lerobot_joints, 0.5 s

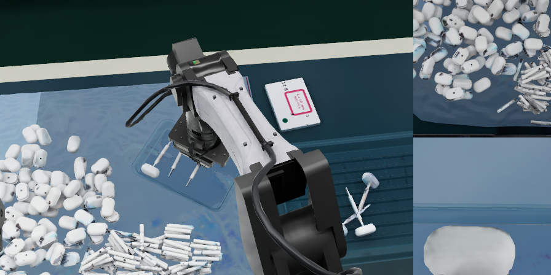R joints 15 144 124 -67 0 49, 475 -47 16, 4 1 -100, -56 -83 -3, 14. L joints 13 78 99 -85 6 11, 274 229 312, 45 0 -90, 0 -100 1, 94. Camera 55 -13 805, 51 -5 -86, -9 -100 0
{"right_j1.pos": 15.4, "right_j2.pos": 143.6, "right_j3.pos": 123.7, "right_j4.pos": -67.5, "right_j5.pos": 0.0, "right_j6.pos": 49.1, "right_grip.pos": 14, "left_j1.pos": 13.1, "left_j2.pos": 77.6, "left_j3.pos": 98.8, "left_j4.pos": -84.8, "left_j5.pos": 6.3, "left_j6.pos": 11.4, "left_grip.pos": 100}

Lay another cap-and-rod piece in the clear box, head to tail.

{"right_j1.pos": 14.5, "right_j2.pos": 141.9, "right_j3.pos": 131.0, "right_j4.pos": -76.7, "right_j5.pos": -0.1, "right_j6.pos": 48.2, "right_grip.pos": 14, "left_j1.pos": 13.1, "left_j2.pos": 77.6, "left_j3.pos": 98.8, "left_j4.pos": -84.8, "left_j5.pos": 6.3, "left_j6.pos": 11.4, "left_grip.pos": 100}
